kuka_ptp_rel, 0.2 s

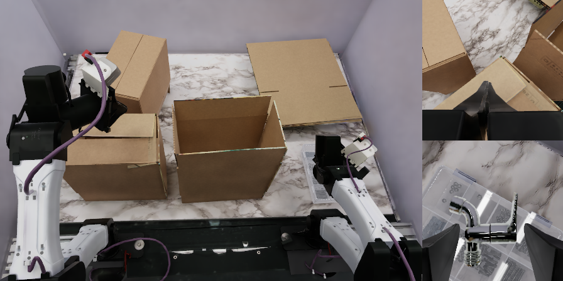R joints 0 47 21 -27 45 44, 191 -404 71, 42 -70 -57, -86 -51 0, 84. L joints 1 57 79 -53 38 19, 246 219 346, 69 -59 -42, -65 -76 0, 0. Camera -193 53 933, 50 -6 -86, -5 -100 4

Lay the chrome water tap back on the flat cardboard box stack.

R: PTP_REL {A1 -0.02, A2 -0.02, A3 -0.03, A4 0.13, A5 -0.01, A6 0.00}
R: GRIP(84.9)
